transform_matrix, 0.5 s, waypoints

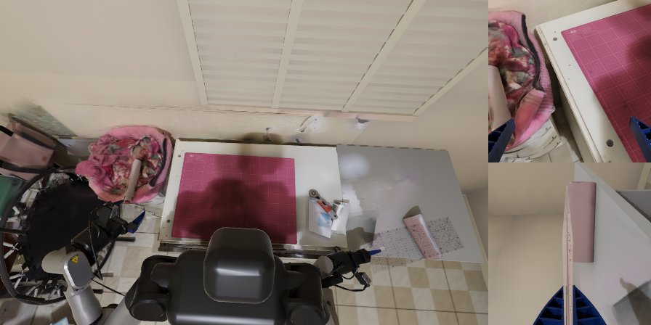R 144 -624 82, 27 -95 -14, -4 13 -99, 4. L 244 416 229, 75 -31 -59, -38 -93 1, 102. Camera 54 -29 1178, 40 1 -92, 5 -100 1
right matrix: -0.961 -0.044 0.274 0.144 -0.277 0.134 -0.951 -0.624 0.006 -0.990 -0.141 0.082; gripper: 0.004
left matrix: 0.547 -0.378 0.747 0.244 -0.215 -0.926 -0.312 0.416 0.809 0.010 -0.587 0.229; gripper: 0.102

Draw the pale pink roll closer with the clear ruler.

right matrix: -0.959 -0.049 0.278 0.133 -0.282 0.145 -0.948 -0.591 0.007 -0.988 -0.153 0.080; gripper: 0.000
